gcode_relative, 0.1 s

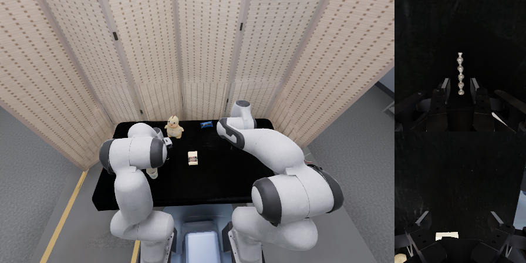R 465 -194 275, -1 0 -100, -100 -8 1, 85. L 482 278 49, 1 1 -100, -87 -50 -1, 32. Camera -120 33 1109, 63 -1 -78, -1 -100 1

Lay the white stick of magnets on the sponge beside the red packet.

T1 G91 G1 X0.0 Y0.0 Z0.0 A0.0 B0.0 C0.0 S84.9
T2 G91 G1 X1.3 Y-1.4 Z-4.7 A-0.4 B0.3 C0.3 S32.3
